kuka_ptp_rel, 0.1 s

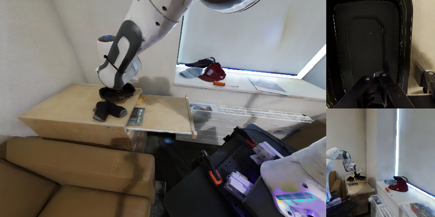R joints 24 62 -3 -75 -11 153 -59, 755 269 28, 32 -3 -95, -95 2 -32, 41. Camera 140 360 409, 63 -45 -64, -54 -84 6

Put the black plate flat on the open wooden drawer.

GRIP(36.7)
